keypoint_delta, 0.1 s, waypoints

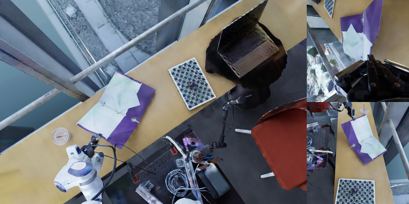R -275 1263 6, 32 71 63, -29 70 -65, 2. Camera 1430, 1 99 15, 100 -1 0

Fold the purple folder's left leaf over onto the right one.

R549441547479543456478530457
